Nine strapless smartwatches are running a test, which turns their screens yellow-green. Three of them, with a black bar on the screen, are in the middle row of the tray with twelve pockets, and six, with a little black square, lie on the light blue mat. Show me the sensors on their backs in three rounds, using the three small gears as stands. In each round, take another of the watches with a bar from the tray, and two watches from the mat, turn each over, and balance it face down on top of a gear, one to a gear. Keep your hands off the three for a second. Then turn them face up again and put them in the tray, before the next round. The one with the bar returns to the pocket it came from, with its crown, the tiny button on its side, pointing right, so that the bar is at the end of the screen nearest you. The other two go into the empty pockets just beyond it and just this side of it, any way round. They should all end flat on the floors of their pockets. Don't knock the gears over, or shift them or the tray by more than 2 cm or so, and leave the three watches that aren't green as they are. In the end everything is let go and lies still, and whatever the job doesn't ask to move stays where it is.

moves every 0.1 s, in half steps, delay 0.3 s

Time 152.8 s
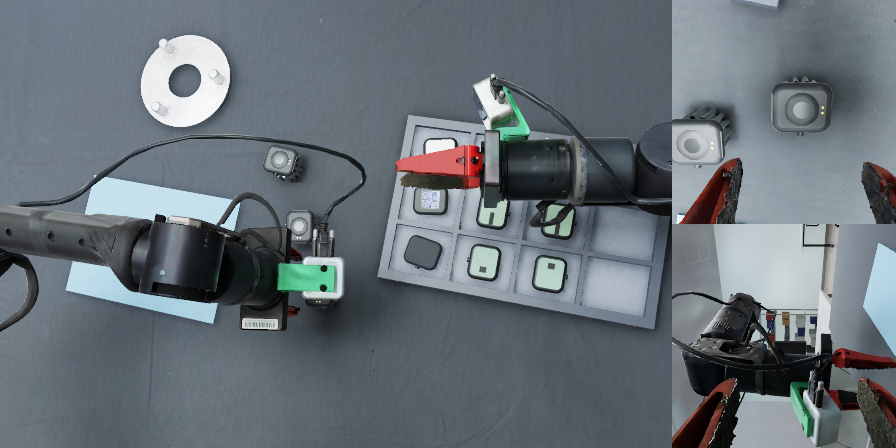C574 R485657288400499505499600500054 L449690266515599499495499400058

L511528499
L517552495
L518568494
L513566490
L510556490
L507534495
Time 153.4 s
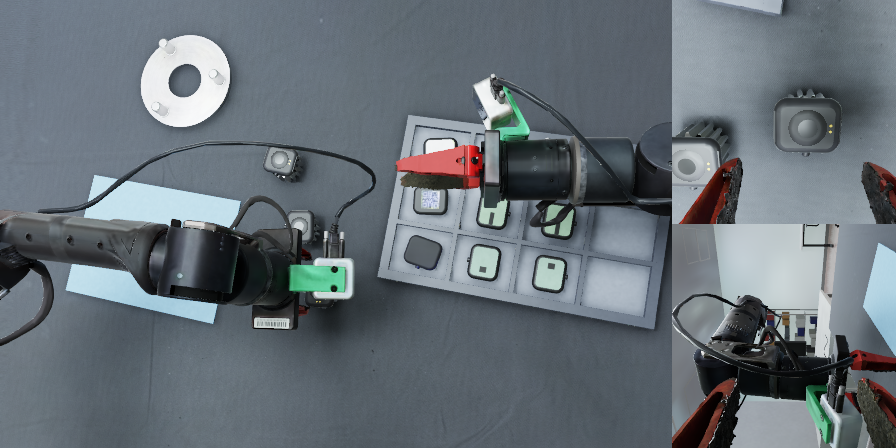C574 R485657288400499505499600500054 L451698266515599500495501400058

L503518497
L502506501500500500472
L500504503500500500472
L500502503500500500483
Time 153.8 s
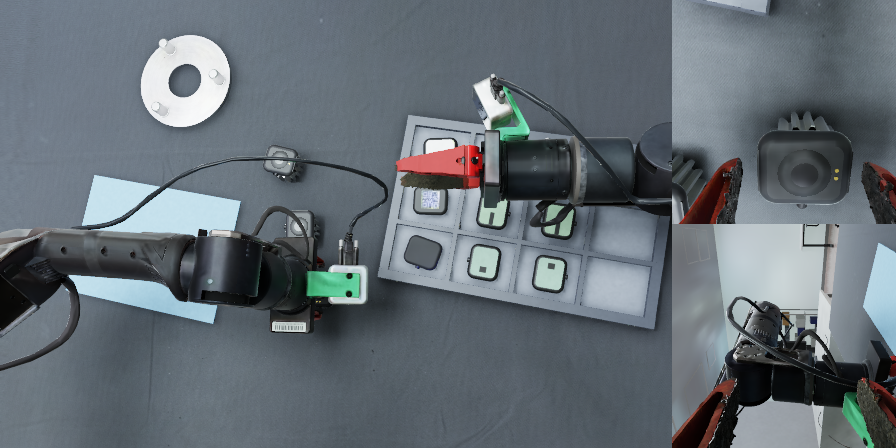C574 R485657288400499505499600500054 L452705264514599499495499400058

L500502503500500500487
L499492502500500500487
L497484503500500500487
L496466505500502497490
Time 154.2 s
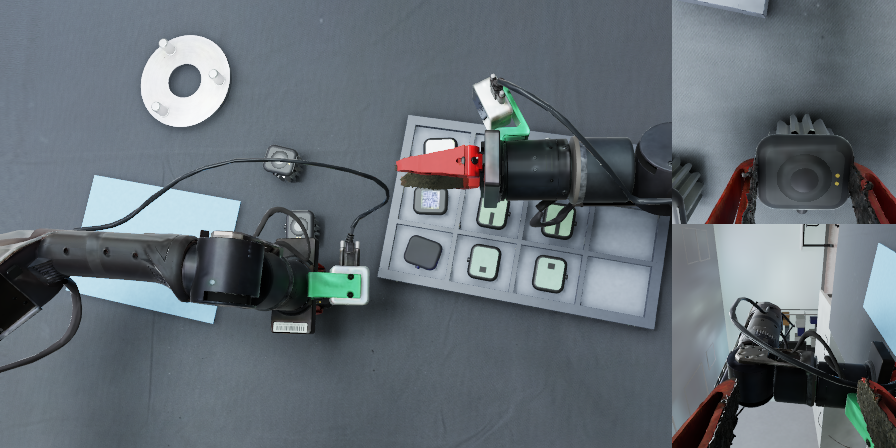C574 R485657288400499505499600500054 L452706265514599499495500400043

L494450508498502493490
L491446524490510474490
L490448538484516456490
L479450555475510444490
L476450565469508437490
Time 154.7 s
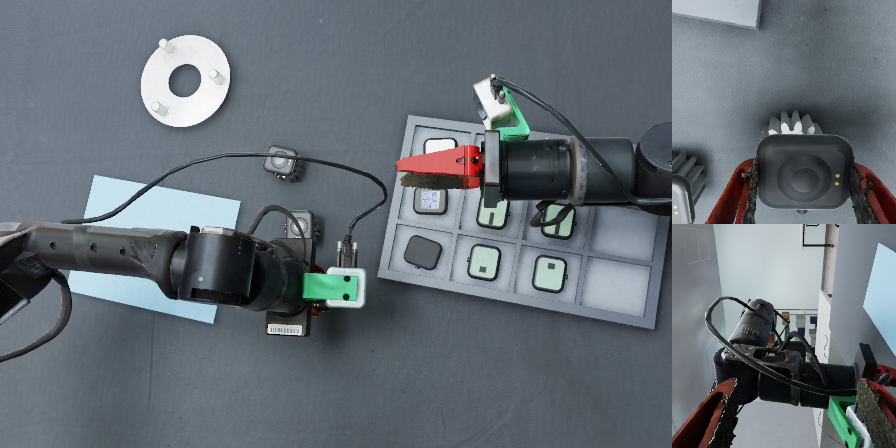C574 R485657288400499505499600500054 L455698263523597492487495401043

R494500501 L475452570469498437490
R486500502 L479452568469490437490
R459504503 L484454562476482434490
R435508502 L485458557480474435490
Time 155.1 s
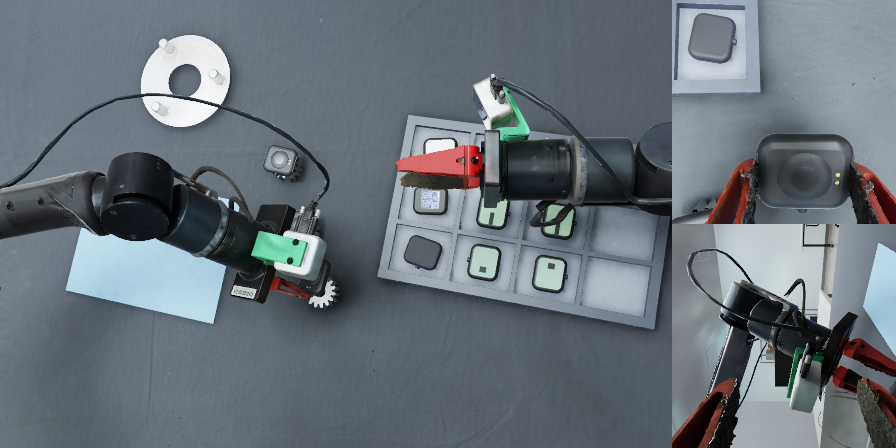C574 R485657288400499505499600500054 L454687271560574469470485406043

R411508496 L483462553487470436490
R405508493500494503500 L483462553493466435490
R413508494 L485468544496466441490
R418510493 L486474540500468446490
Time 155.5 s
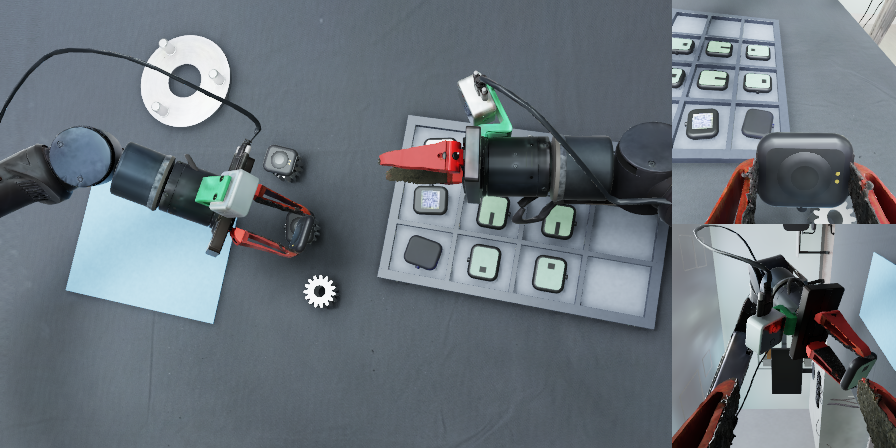C574 R477659290400501508501600500054 L454675281590531471473489404043

R435512492 L489484530503476461490
R449510493 L491492521501482473490
R470506496 L495494509500492484490
R483502496 L499498504498496493490
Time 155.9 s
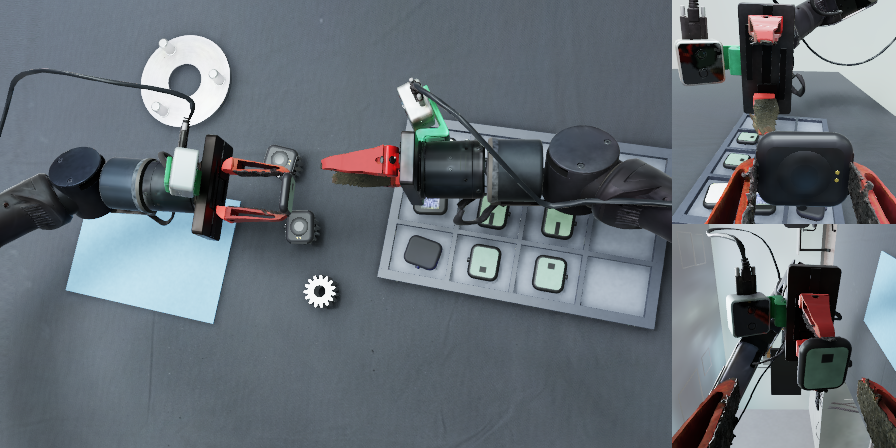C574 R463662291400500506500600501054 L453668290599494491491499400043

R491502498 L500496503
R493502499
R493500499
R493500499
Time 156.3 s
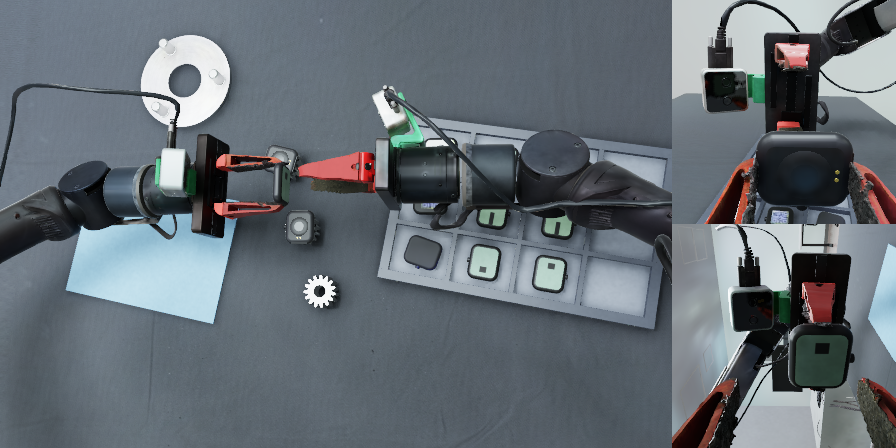C574 R460662290400500505500600500054 L452667291599487496495499400043

R494500498
R496500499
hold
hold
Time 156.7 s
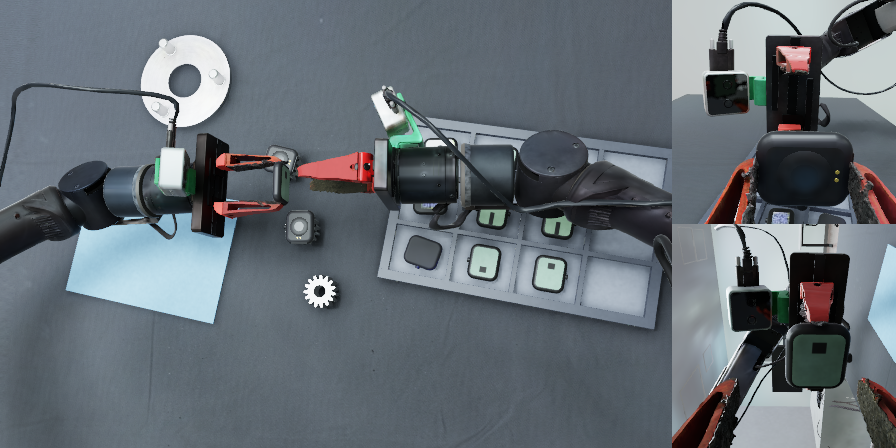C574 R459662290400500505500600500054 L452667291599487496496499400043

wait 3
R487508500
R472516500
R457518499498498499500
R450514498
R464506500
R480504499
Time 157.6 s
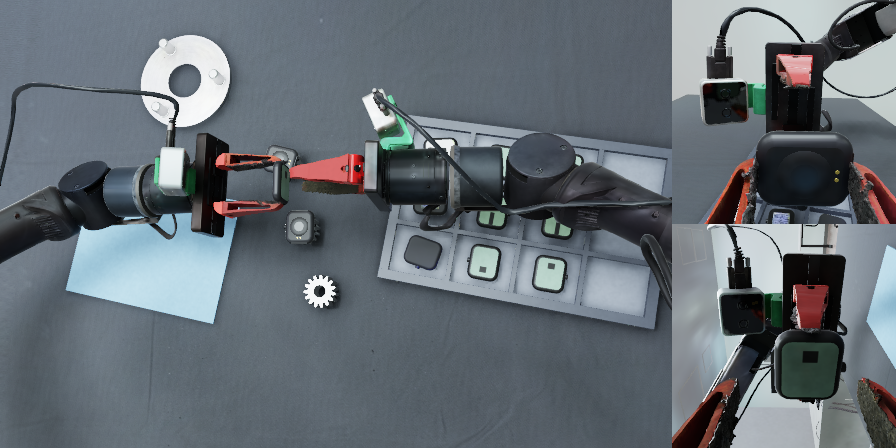C574 R455665290400500505500600500054 L452667291599486496496499400043

R494504501501500498470
R499504502500502497470
R500502500500500500483
R502502501500500500488
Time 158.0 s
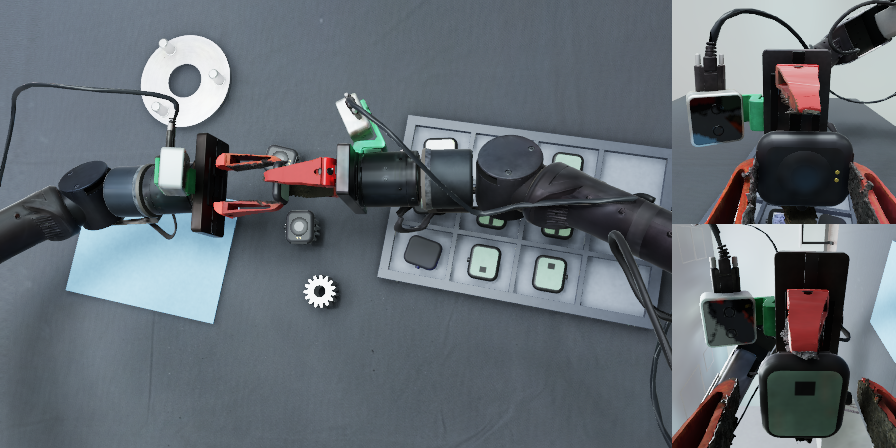C574 R450665290400500504500600500041 L452667291599486496496499400043

R500502500500500500488 L500502500500500500516
R500502500501500498488 L500502500500500500516
R511500499 L489502501502500501512
R521498499 L480502502
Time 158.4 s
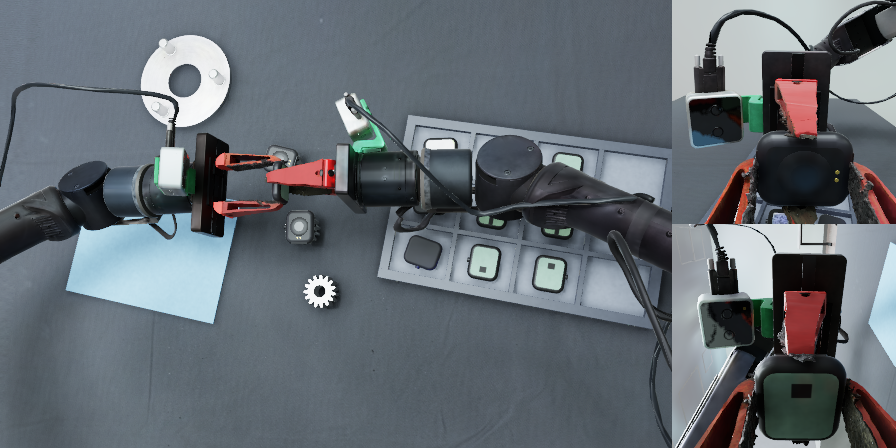C574 R450665290400500505500600500037 L452667291599486496496499400046

R541502497498500493490 L470504502498502506500
R562504493496500489490 L462506503496504512500
R592512481494496469490 L472512500494514533500
R614520473489494453490 L484516497492524552500
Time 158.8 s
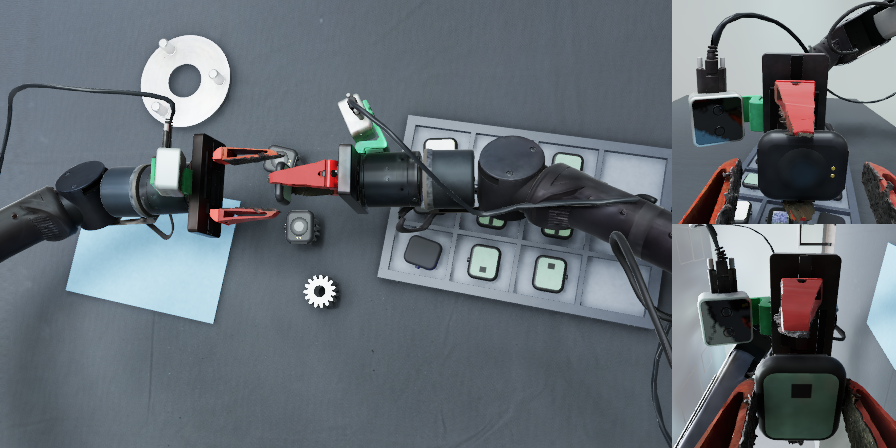C574 R452667290400502504502600498037 L450667291599488495495498400058

R639520470493494441490 L494512501497528564500
R651524465494494434490 L500512503502532571500
R655524463497494431490 L507510501511530570500
R652524463497496431490 L513510500516528569500
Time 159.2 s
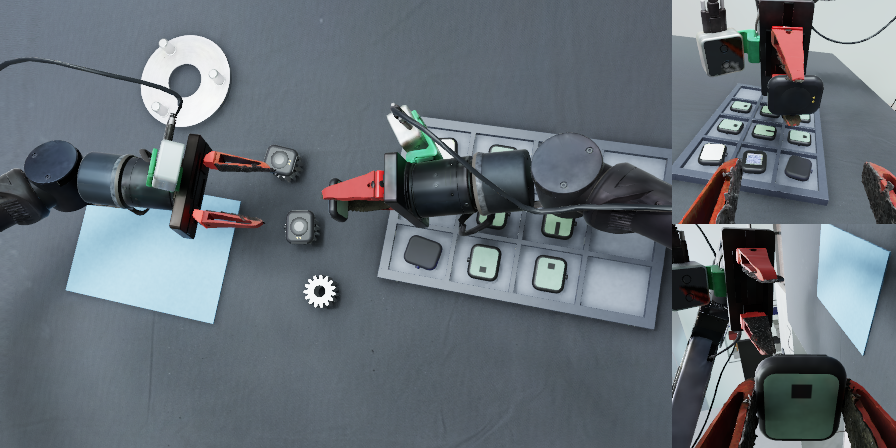C574 R471672283405531498531594489037 L445674289596520480483484403058

R651524462499500430490 L512512497521522570500
R649524461502502430490 L517512495525516568500
R648524459504506431490 L516512493530508568500
R645524460505508433490 L515514491535502569500
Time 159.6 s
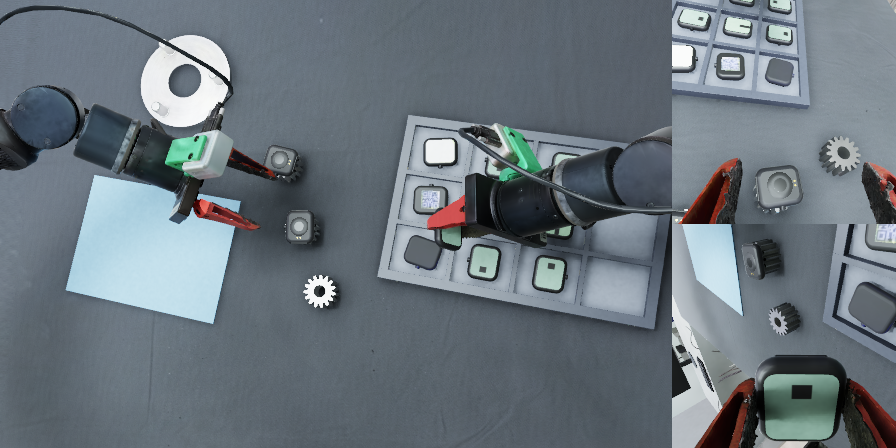C574 R500680275432573493573567486037 L443680288568567469477478405058

R632524460506508438490 L516512490532496562500
R620522463507510444490 L518512487529492557500
R586524469504510457490 L517520488523494544500
R560530473502506468490 L520528488516496531500
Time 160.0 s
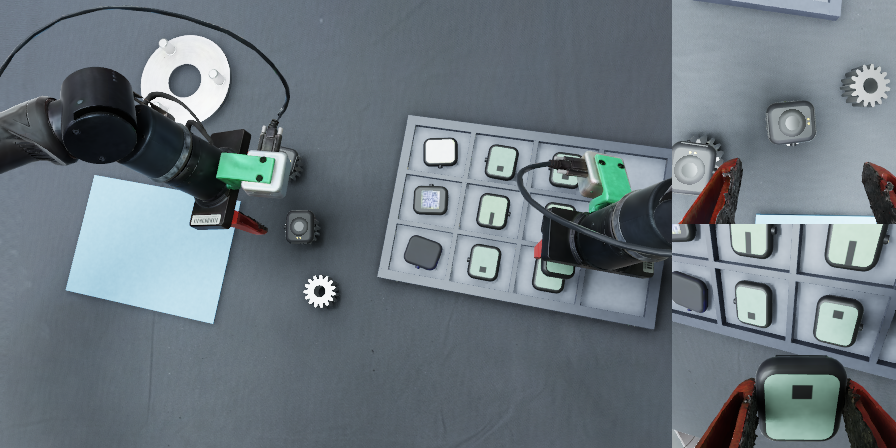C574 R528686267474596497595525483037 L443684288526595486488489401058

R527530483502502481490 L514530488508496519500
R507526488500502490490 L509530489502498510500
R499516494 L504520495
R497508497 L501512498
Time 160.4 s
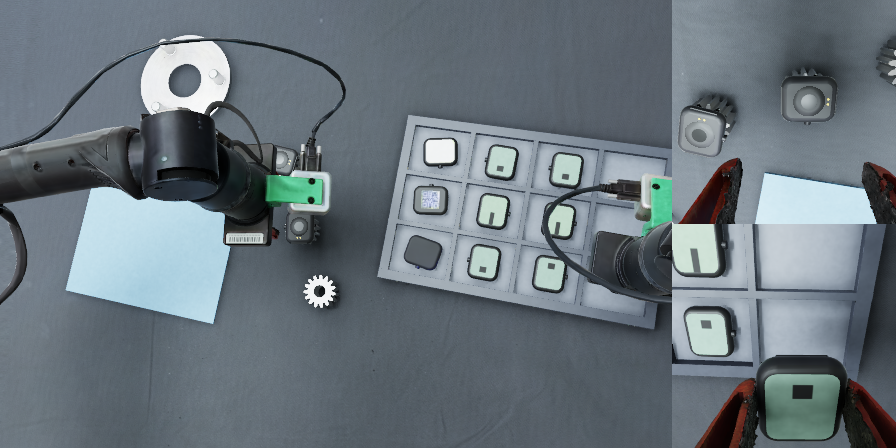C574 R541692264497600501598503478037 L444688287502600500495500400058

L500506500
hold
hold
hold
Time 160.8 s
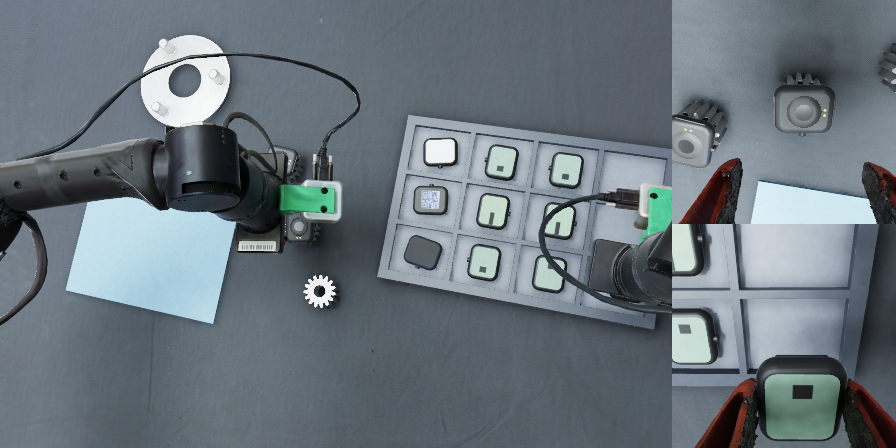C574 R541694263499600500597501478037 L445690286501600500495500400058

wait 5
R498514499 L504514498
R498528499 L507528495
R498554499497498500490 L509552492
R499570502 L510568490
R498566499 L506564489
R497554497 L506554489
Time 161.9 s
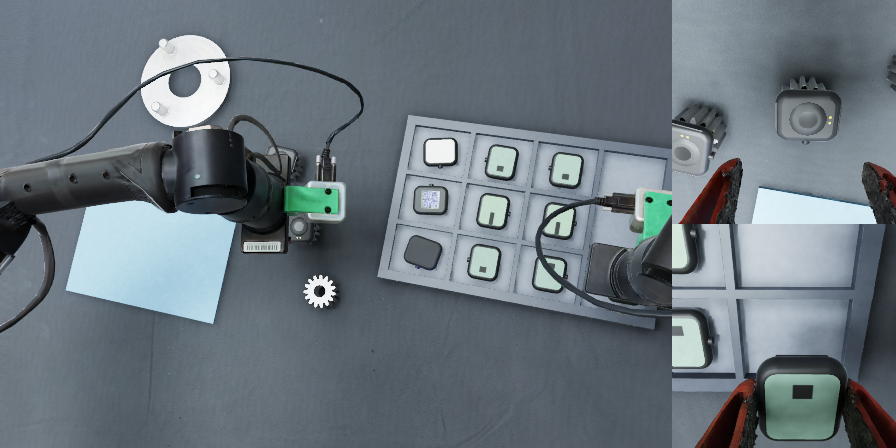C574 R541699263500600500598500479037 L445695287499600501496501400058

R502532501 L504532495
R502518501 L503516497
R502506504500502500514 L504504498498502499471
R503504503500502500509 L503502500498502499471
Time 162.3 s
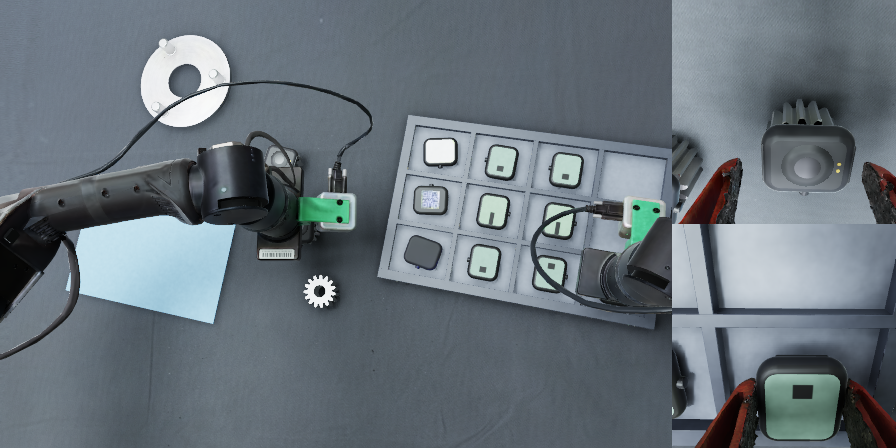C574 R541709262500600499598500479037 L445705286499600500496500400058

R503502503502500501505 L503500500501500498484
L503500500501500498487
R504490501 L500492500498502499487
R502478501 L501482498498502499487
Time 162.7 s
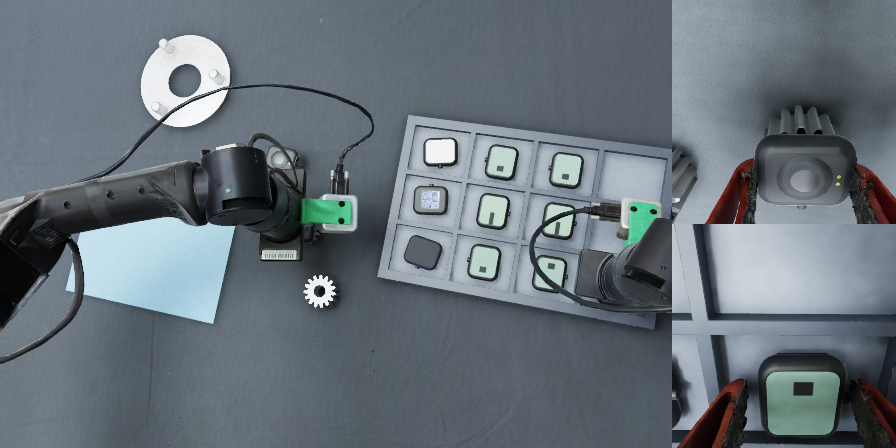C574 R540710262500600500598500479046 L446706286499600500496500400043

R493460505498500506500 L502464501498500496490
R485446509498498512500 L501448506499502492490
R453440521499494530508 L500444513494506472490
R422440530498492547508 L497446516488508457490
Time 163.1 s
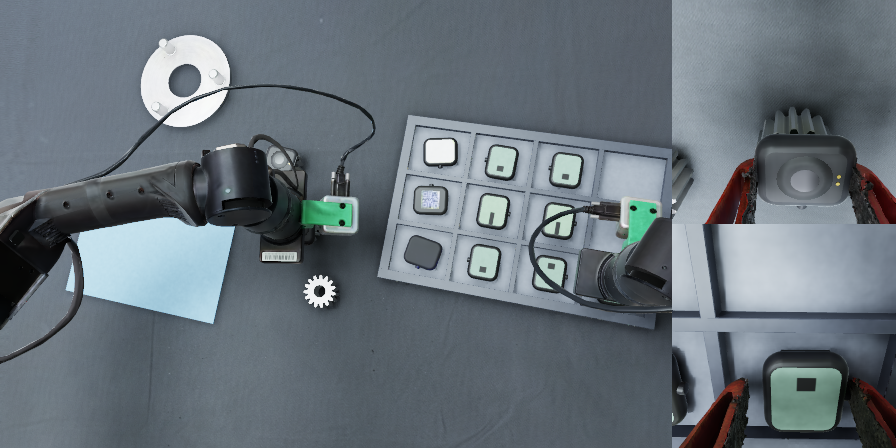C574 R539707262498600499598502479046 L447704284500600498494498400043

R399436542498492560505 L488448521481506444490
R390434551497492567500 L486446524477504436490
R381434553499496568500 L483448527480494433490
R379434555501498570500 L483450530481488434490
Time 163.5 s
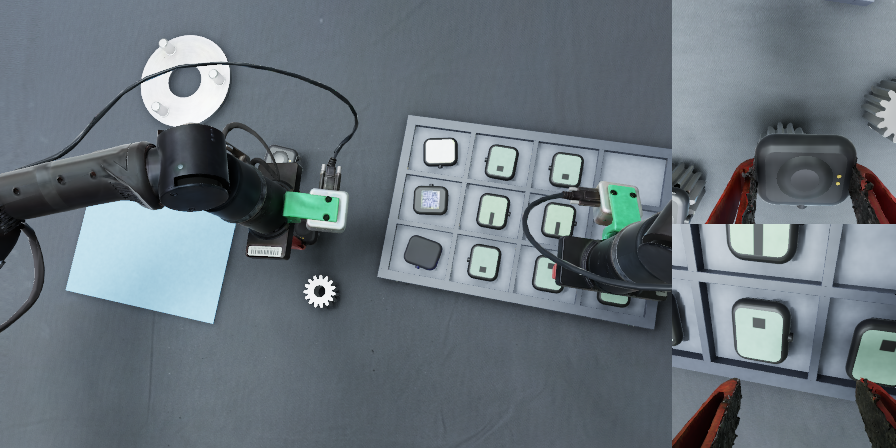C574 R525695266468595494594531486053 L451694283529595486483491402043

R379434552503500569500 L483452525484486433490
R379436552505504568500 L487456520485482432490
R378440546507506567500 L489460517490478433490
R378442543507508567500 L489462517494474434490
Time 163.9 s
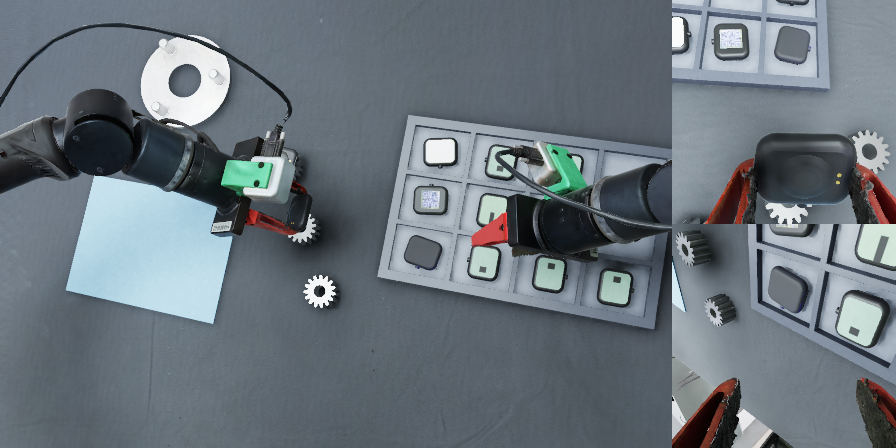C574 R500680276426567493567573490053 L452681287571566476478488403043

R388450538507508562500 L488468511499476440490
R397456536509508556500 L489472507500480446490
R411472528507508542500 L495480503500486459490
R421484522503506531500 L496488502500488472490
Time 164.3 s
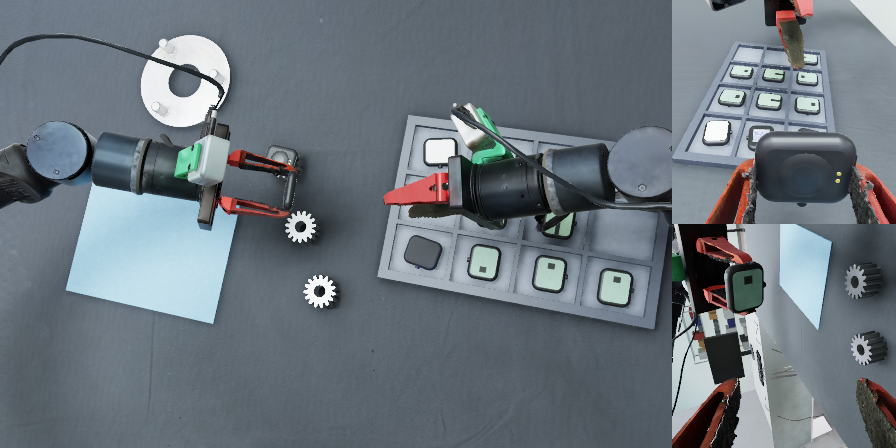C574 R477667284403525500525597496053 L453671290596524487487496401043

R443496513501502518500 L496496502500494484490
R460506509500502510500 L496500502498498493490
R479506507
R491506505
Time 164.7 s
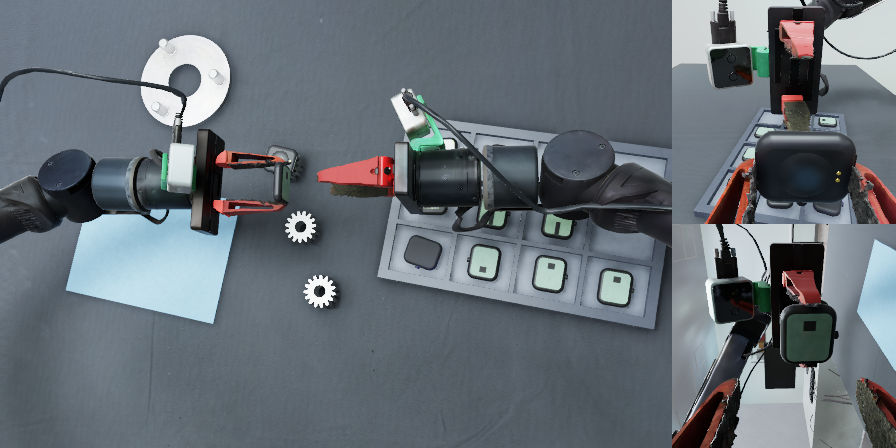C574 R462662288400501504501600500053 L452667291600501495495500400043

R499504507 L500496500
R502504507
R502502507
R501502506
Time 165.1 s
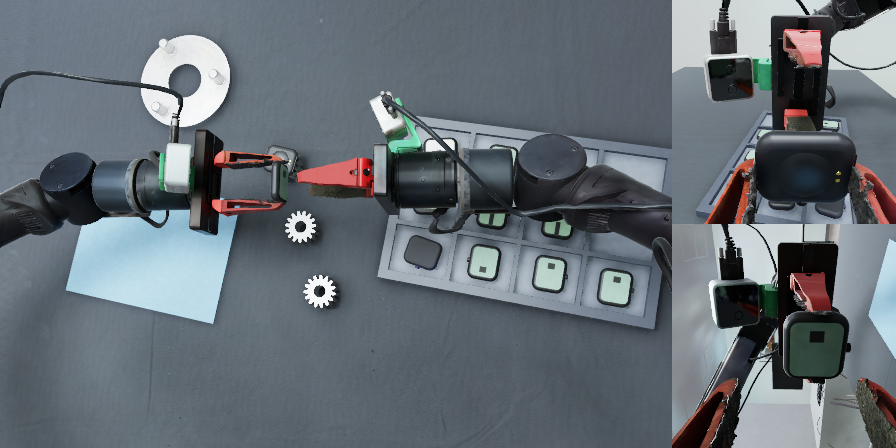C574 R459663289400499504499600501053 L452667291600500495495500400043

R502502507
R502502504
hold
hold
hold
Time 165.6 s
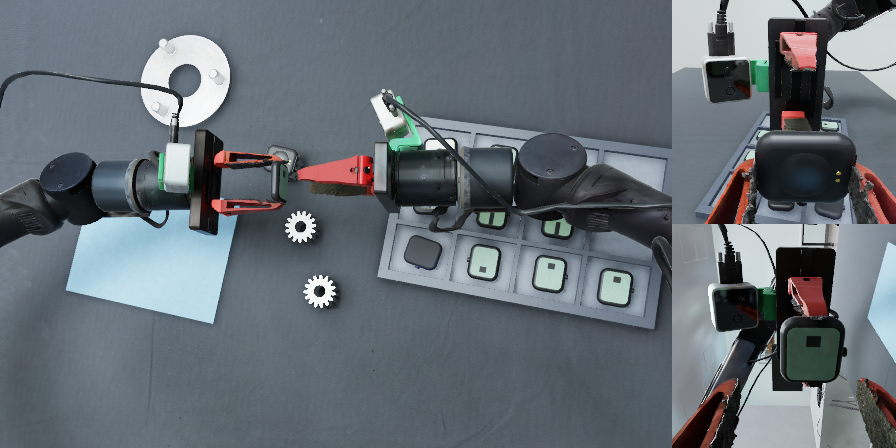C574 R459663289400499505499600501053 L452667291600500495495499400043

R486506502500500497500
R470512502
R454512499500498497500
R447510499
R462504500
R477502500
